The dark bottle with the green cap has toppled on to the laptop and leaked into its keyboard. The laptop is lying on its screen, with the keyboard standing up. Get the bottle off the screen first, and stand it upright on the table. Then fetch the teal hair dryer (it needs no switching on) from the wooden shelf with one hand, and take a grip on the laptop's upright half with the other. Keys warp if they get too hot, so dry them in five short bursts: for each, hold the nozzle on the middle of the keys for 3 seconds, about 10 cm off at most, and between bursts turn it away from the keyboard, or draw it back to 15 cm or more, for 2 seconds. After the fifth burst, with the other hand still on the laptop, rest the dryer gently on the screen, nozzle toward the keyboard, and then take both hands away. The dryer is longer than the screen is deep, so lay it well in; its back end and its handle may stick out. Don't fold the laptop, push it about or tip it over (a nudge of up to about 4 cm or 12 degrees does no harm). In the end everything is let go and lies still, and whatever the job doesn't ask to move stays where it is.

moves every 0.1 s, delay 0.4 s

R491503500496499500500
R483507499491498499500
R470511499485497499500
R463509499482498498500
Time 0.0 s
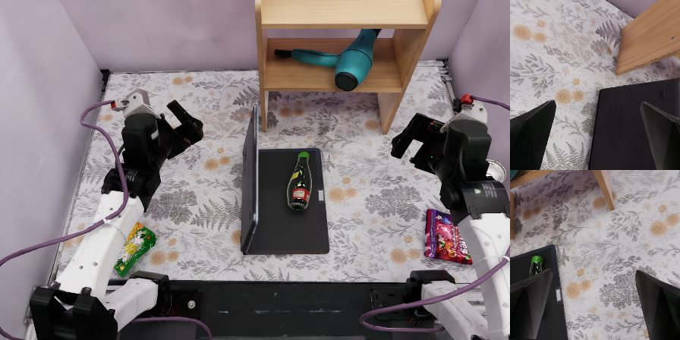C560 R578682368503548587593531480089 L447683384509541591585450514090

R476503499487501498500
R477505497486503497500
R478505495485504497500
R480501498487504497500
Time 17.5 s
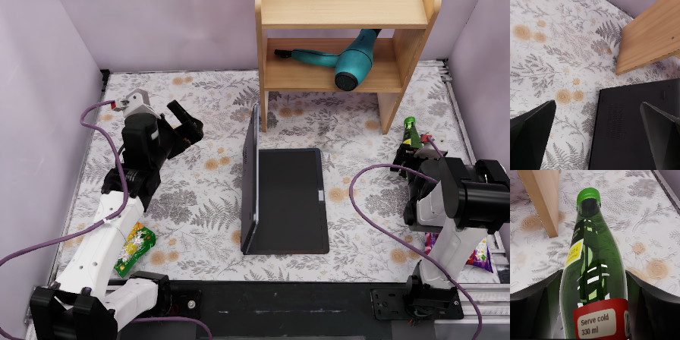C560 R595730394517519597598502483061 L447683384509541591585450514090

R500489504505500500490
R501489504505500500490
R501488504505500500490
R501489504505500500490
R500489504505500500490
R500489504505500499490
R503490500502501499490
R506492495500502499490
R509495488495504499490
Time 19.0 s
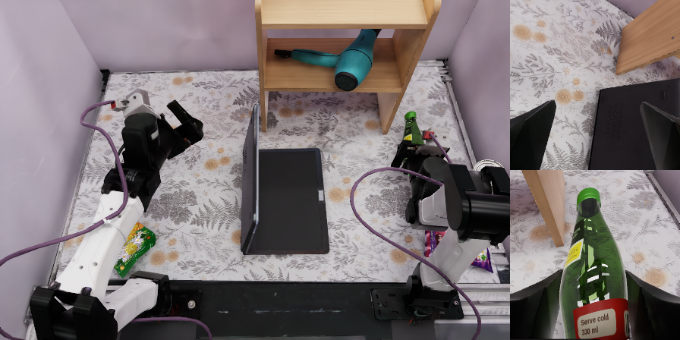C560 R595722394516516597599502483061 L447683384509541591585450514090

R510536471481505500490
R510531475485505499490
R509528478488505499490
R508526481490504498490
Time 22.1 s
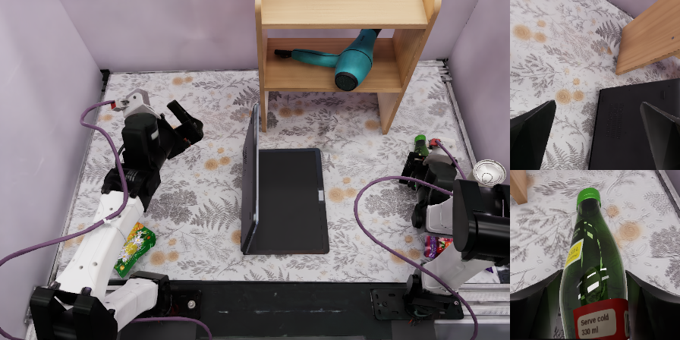C560 R601734383525536590597498474061 L447683384509541591585450514090

R497512496494499501500
R497513496494499501500
R498512496494499501514
R499511495495500501514
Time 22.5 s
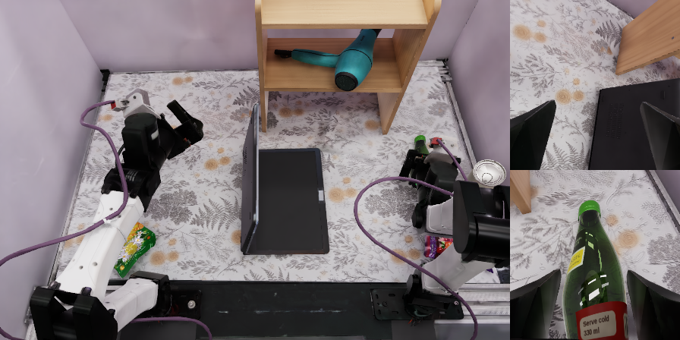C560 R602731384525532591597498474070 L447683384509541591585450514090

R499509496496500501511
R498506498
R499504499
R500502499
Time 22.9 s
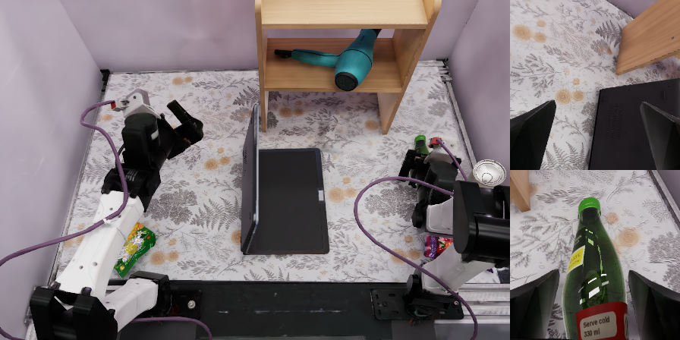C560 R602732384525535590597498474083 L447683384509541591585450514090

R500497500496500501500
R500493501492499502500
R500486502486499503500
R499480501482499505500
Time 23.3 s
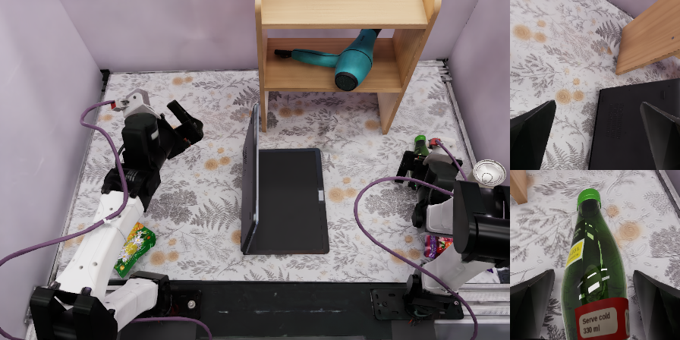C560 R601733383525537590597498474084 L447683384509541591585450514090

R499485497476499506500
R499495491470499507500
R499507489465499508500
R500511489464499509500
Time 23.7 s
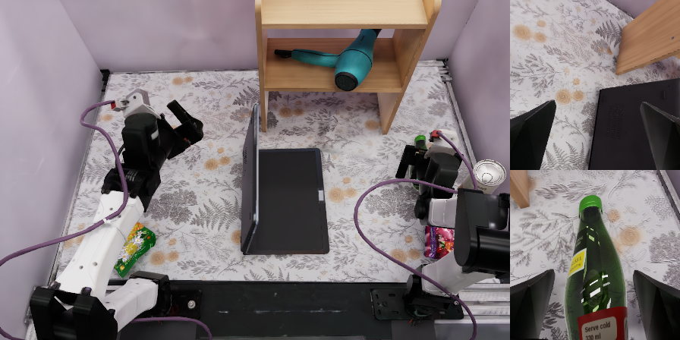C560 R602727386523542588597498475084 L447683384509541591585450514090

R501516492464499509500
R501520493464499508500
R501518494464499508495
R501514495466499508495
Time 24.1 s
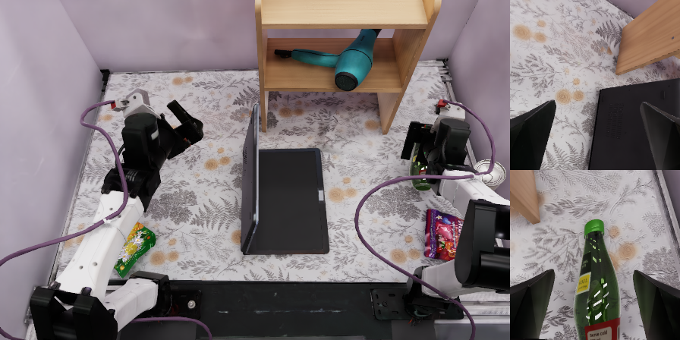C560 R602719391519560577597498477084 L447683384509541591585450514090

R502510496467499508494
R502508494467499508500
R502509493466499508494
R501511491466499508495
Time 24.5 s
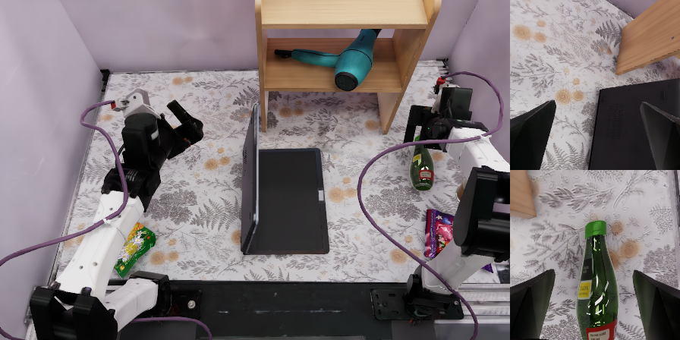C560 R603720397514581557598498479080 L447683384509541591585450514090

R500516486469499507489
R499519480472499507491
R499518477475499506494
R499512478481499505500
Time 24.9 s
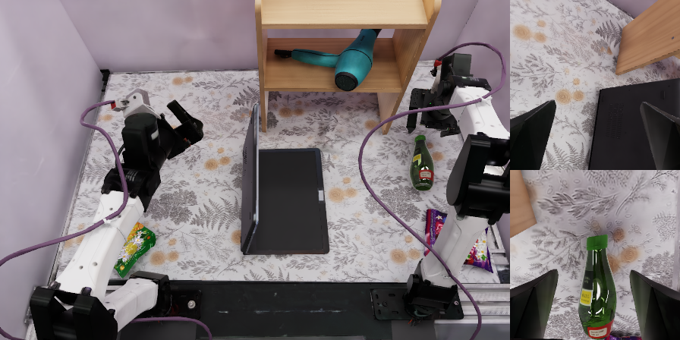C560 R604720405508593536598499480074 L447683384509541591585450514090

R500510482486499503492
R500509482488500503492
R502509487490500503494
R502512490490500503500
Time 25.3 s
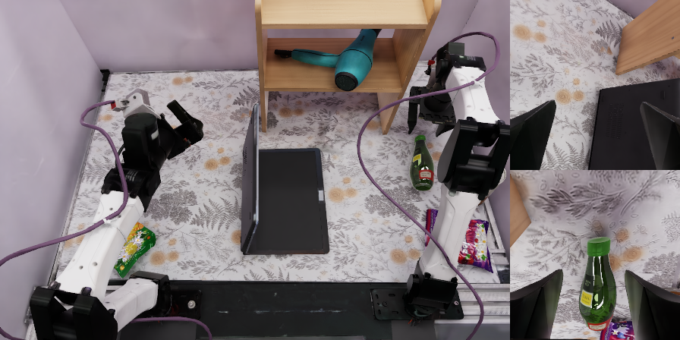C560 R604725405504598517598500481066 L447683384509541591585450514090

R502513490490500503500
R502510489492500502500
R502506488493500502500
R501502488495500501500
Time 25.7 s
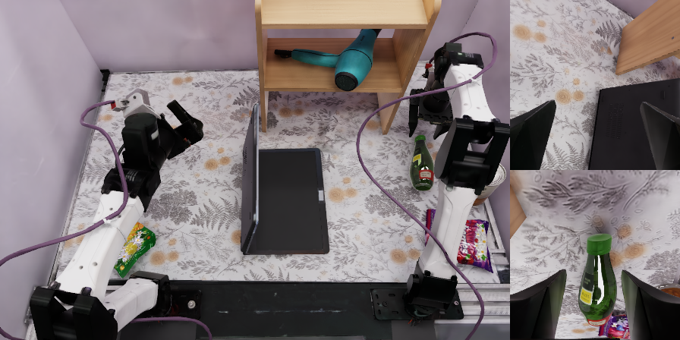C560 R604726404502599512598500482058 L447683384509541591585450514090

R501501489495500501500
R502501490496500501500
R502501490496500501500
R502501491496500501500
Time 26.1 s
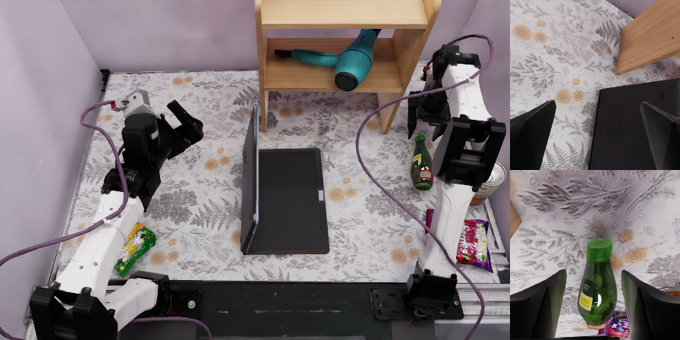C560 R604728404501600508598500482058 L447683384509541591585450514090

R502501493497500501500
R500502495
R499502498
R499502500
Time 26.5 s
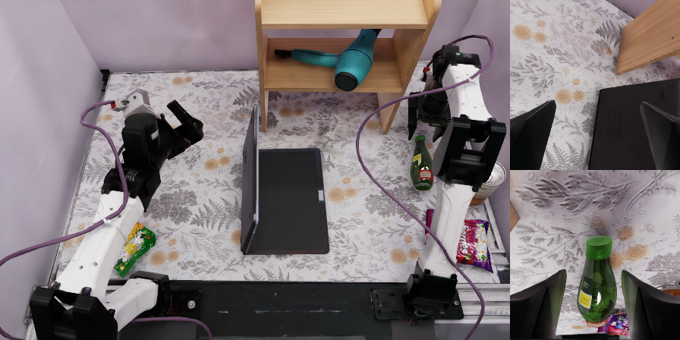C560 R604728402501600506598500482058 L447683384509541591585450514090

R499502500
hold
hold
hold
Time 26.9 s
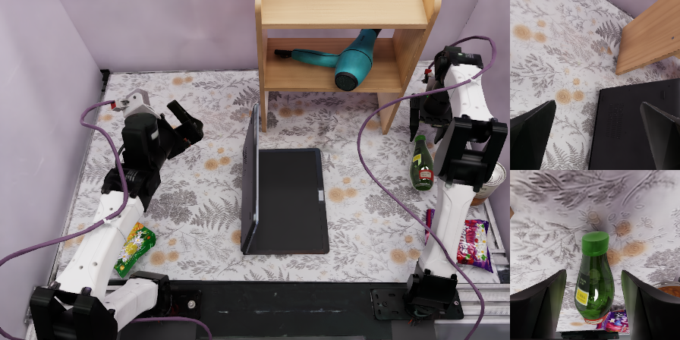C560 R605729401500600504598500482058 L447683384509541591585450514090

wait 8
R500506499498500500500
R500511499496500501500
R500518499495500501495
R501521500494500501495
R502517502496500501493
R502512504498500500500
R502505504500500500495
R502501504
R503497505
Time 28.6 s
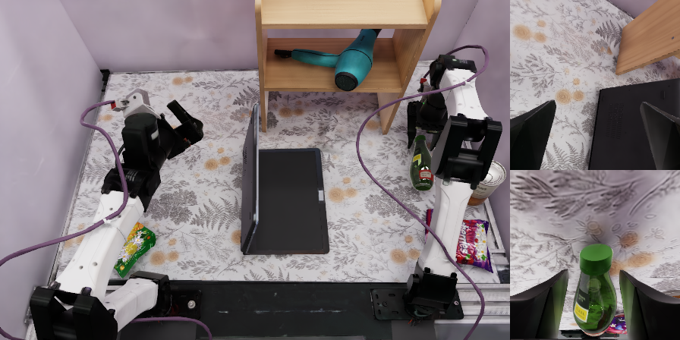C560 R604737400499600496598501482053 L447683384509541591585450514090

R503496505
R503496505
R503496505
R502496505
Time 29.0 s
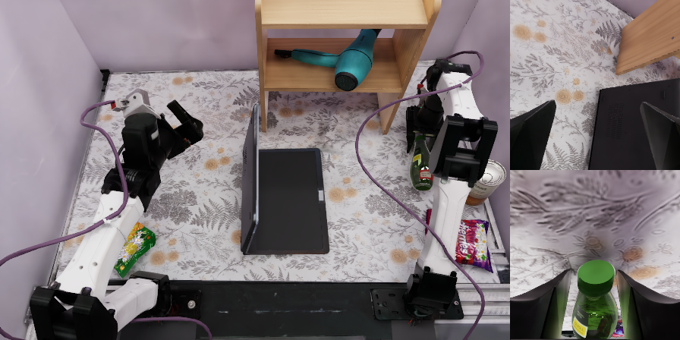C560 R604740399498600493598501482048 L447683384509541591585450514090

R502496505
R502496505
R502496505
R502496504
R502496504
R501497503501501499492
R501498502501501500492
R500500500500501500494
R500501498
R500501498
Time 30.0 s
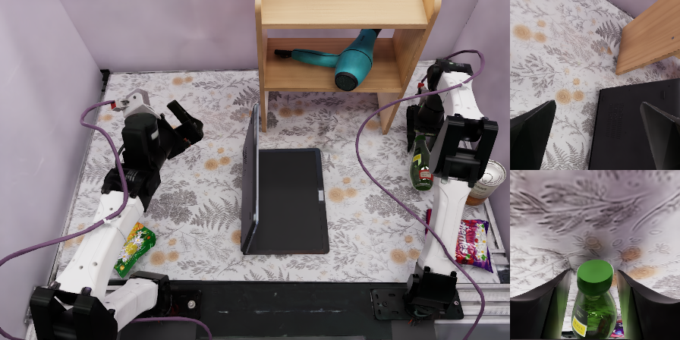C560 R605739400498600495598501482046 L447683384509541591585450514090

R500501498
R499501498499500500460
R499501499499500500460
R500501499499500500467
R500501499499500500467
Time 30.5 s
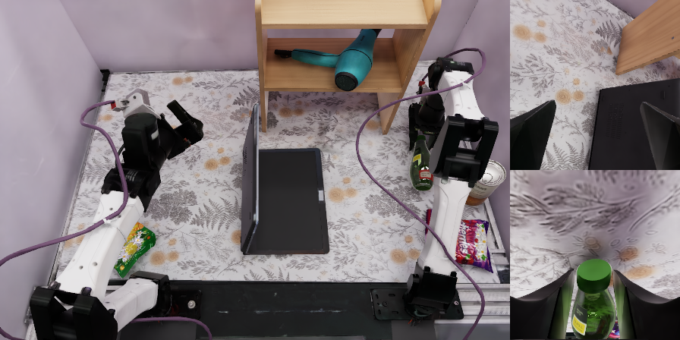C560 R605739401498600496598501482041 L447683384509541591585450514090

R500501500499500500467
R500497499504500499490
R500493499508500498490
R499486497515500497490
R499478497520500496490
R499471497524500495490
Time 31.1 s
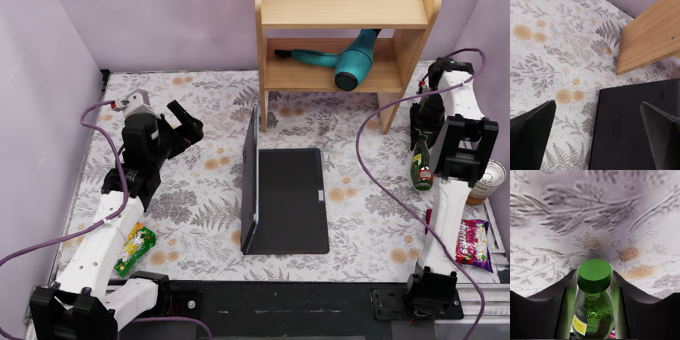C560 R605739401498600496598501482034 L447683384509541591585450514090

R500466499527500495490
R500460501530500495490
R501456502532500494490
R500454500532500494490
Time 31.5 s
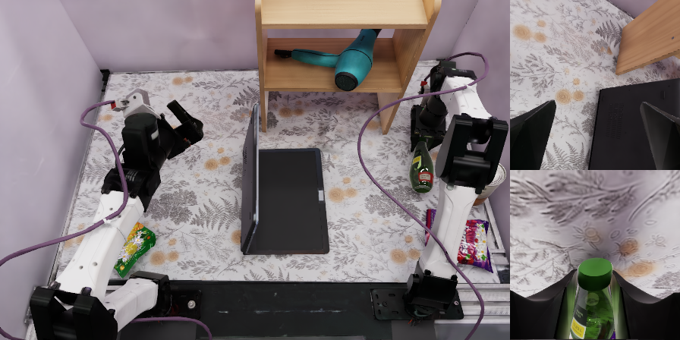C560 R604737398501600509598500482034 L447683384509541591585450514090

R500453500533500494490
R500452500534500494490
R500451499535500494490
R500451499535500494490
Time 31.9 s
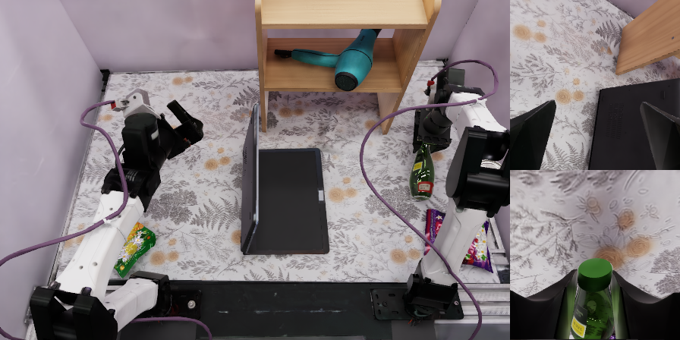C560 R603730394506595532598500482034 L447683384509541591585450514090

R500450499535500494490
R501449501536500494490
R501447503537500494490
R502446507538500493490
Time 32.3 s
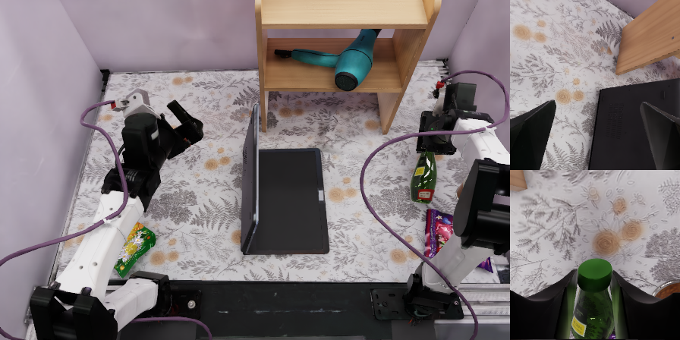C560 R602721388510583555598500482034 L447683384509541591585450514090

R503444511539500493490
R504443516540500492490
R505442520542499492490
R506442523545499492490
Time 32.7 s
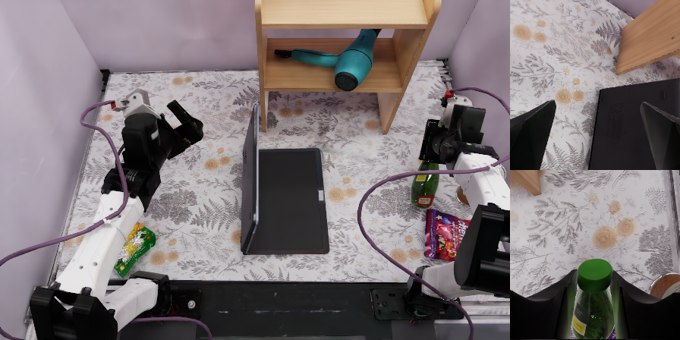C560 R602714382513568572598500481034 L447683384509541591585450514090

R506441525547499491490
R506442525548499491490
R505442524547499490490
R504443522545499491490
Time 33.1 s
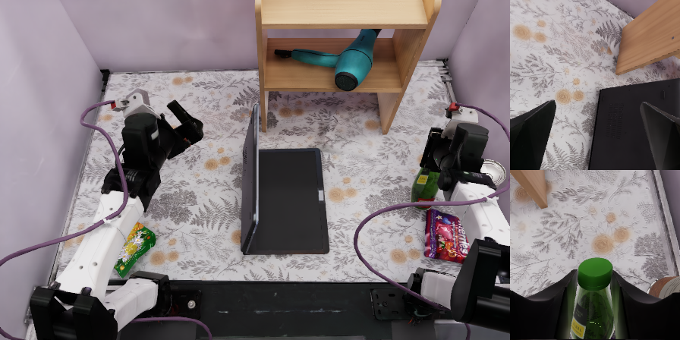C560 R602712381516554583598500481034 L447683384509541591585450514090

R504443520542499491490
R503442516536499492490
R502440513531499493490
R501440510527500494490
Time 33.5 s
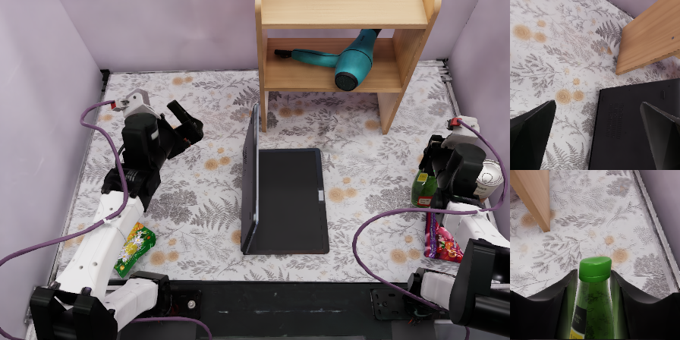C560 R603712384518529594598501481033 L447683384509541591585450514090

R501442509524500495490
R501446508523500495490
R501449507521500495490
R501450506521500495490
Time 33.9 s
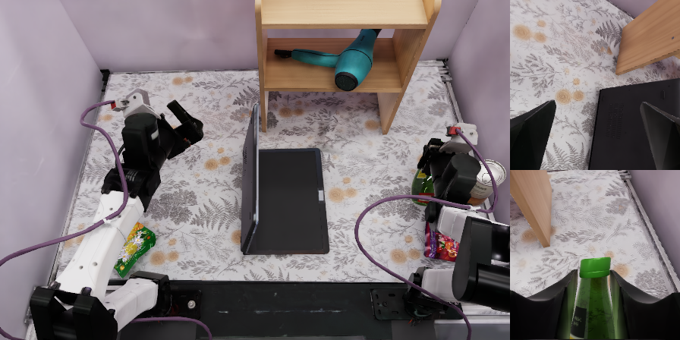C560 R603711386518518597598501482033 L447683384509541591585450514090

R501453506519500495490
R500457505517500496490
R500462504515500496490
R500467504513500497490
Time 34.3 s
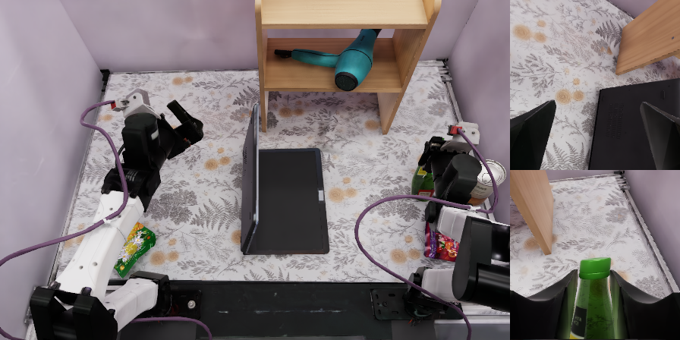C560 R603709387518514597598501481033 L447683384509541591585450514090

R500473504511499497490
R500478503509499497490
R500482503508499498490
R500486502506500498490
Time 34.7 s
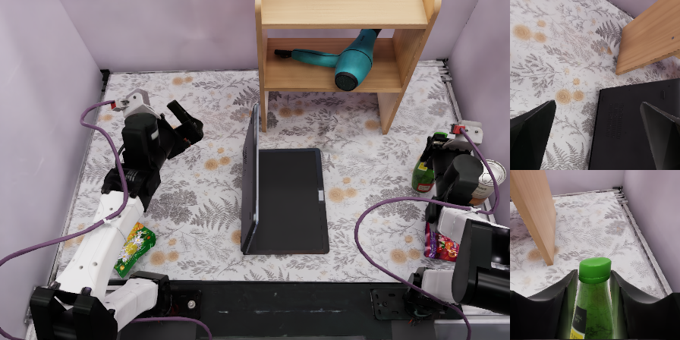C560 R604704387518508598598501482033 L447683384509541591585450514090

R500491501504500499490
R500496501
hold
hold
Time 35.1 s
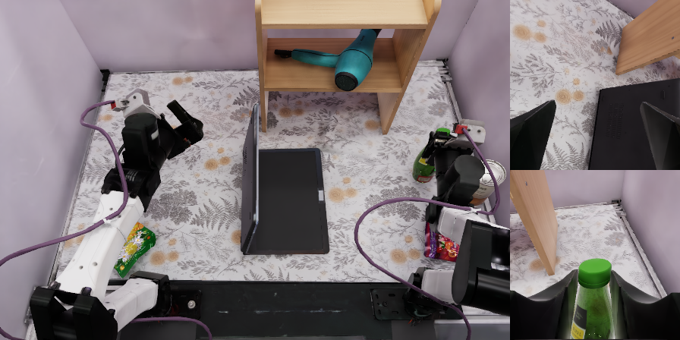C560 R604699388518500598598500482033 L447683384509541591585450514090

R500502500
R500502500
R500502500
R500502500
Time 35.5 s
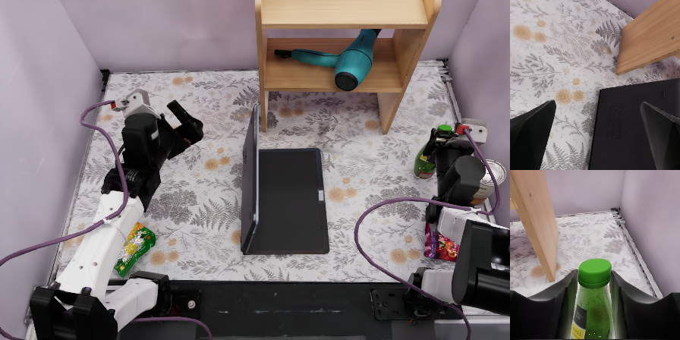C560 R604698388518497598598500482033 L447683384509541591585450514090

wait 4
R500504502502500499490
R500507504505500498490
R501509505507500498490
R501511504507500498490
R501505502507500498490
R500497501509500497490
R500501500507500498490
R499502499505500498490
R499503497504500498490
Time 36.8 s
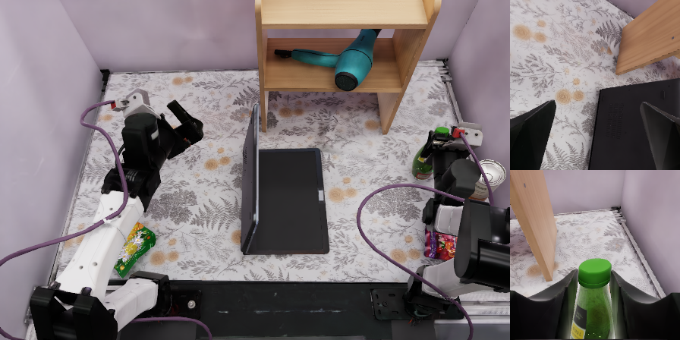C560 R604702390518495598598500482033 L447683384509541591585450514090

R499506496
R499505496
R499505496
R499505496
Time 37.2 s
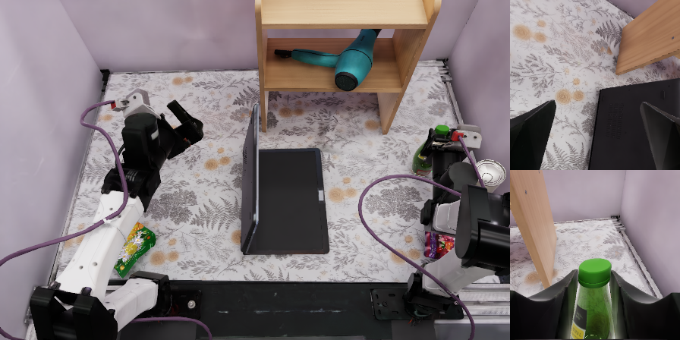C560 R605702391518489598598500482033 L447683384509541591585450514090

R500505496
R499505496
R499505496
R499505496
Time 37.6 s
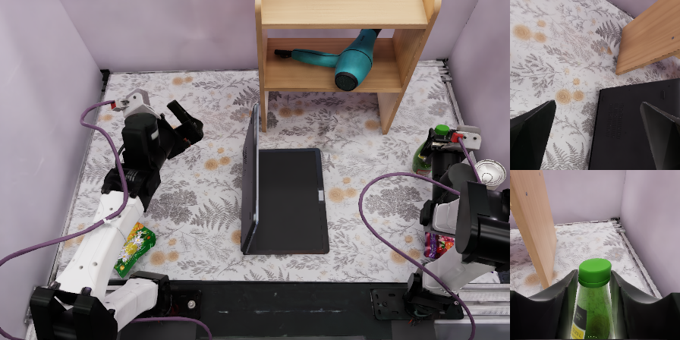C560 R605702391518488598598500482033 L447683384509541591585450514090

R500504497
R500504498
R500504499
R500504499
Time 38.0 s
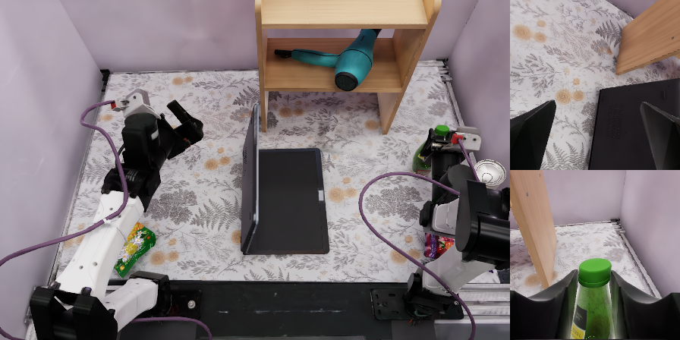C560 R604702391518486597598499482033 L447683384509541591585450514090

R500504499
R500504499
R500504500
R500504500
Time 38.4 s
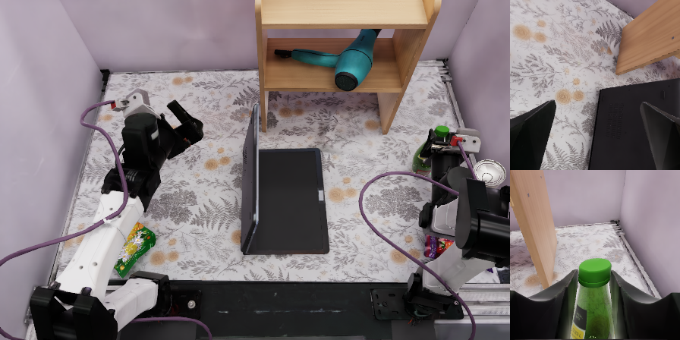C560 R604701390518485597598499482033 L447683384509541591585450514090

R500504500
R500504500
R500504500
R500503500498501501508
R501501500
R501501500498501501514
R501502500498501501505
hold
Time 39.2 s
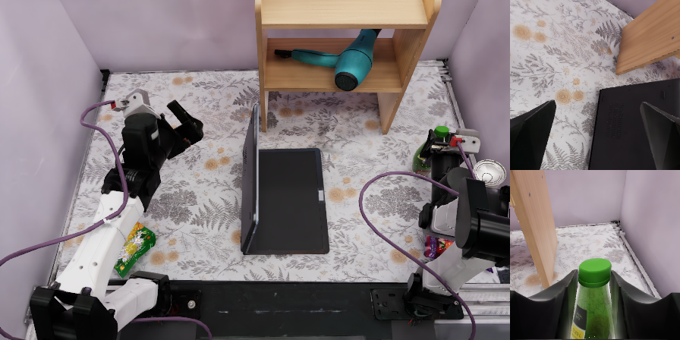C560 R604701390517485597598499482033 L447683384509541591585450514090

hold
hold
hold
R501502500498501502500
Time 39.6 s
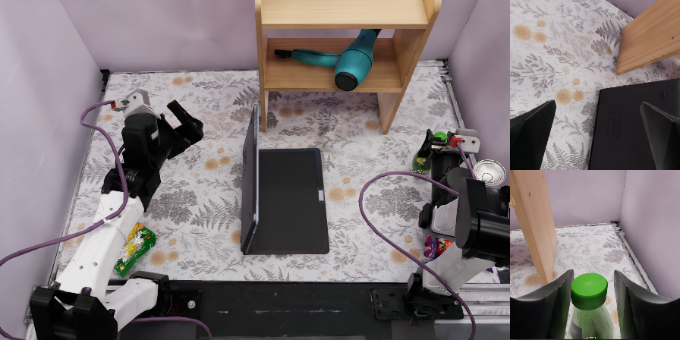C560 R604701390517485597598498482040 L447683384509541591585450514090

R500504500497500502512
R500507501496500502512
R500510501495500502509
R500513502495500502500
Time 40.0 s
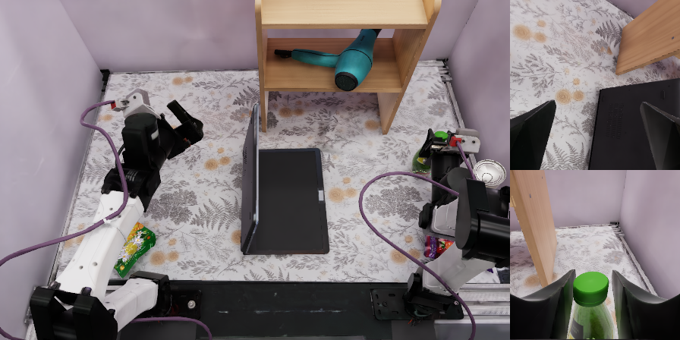C560 R604701390518484597598498482038 L447683384509541591585450514090

R500511502495500502500
R499507501497499501500
R499505501498499501525
R499501501500499501525
